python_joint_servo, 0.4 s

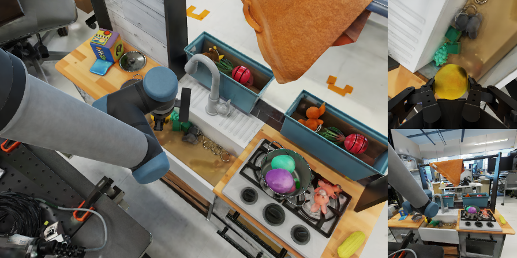R joints -202 -37 105 -159 -72 33, 630 -24 15, 13 27 -95, -80 -54 -27, 51. Camera 358 -390 772, 35 29 -89, 64 -77 0
arm.servo_j([-3.518, -0.638, 1.826, -2.778, -1.262, 0.578])
arm.gripper.move(0.051)

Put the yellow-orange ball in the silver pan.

arm.servo_j([-3.507, -0.706, 1.860, -2.752, -1.300, 0.548])
arm.gripper.move(0.011)
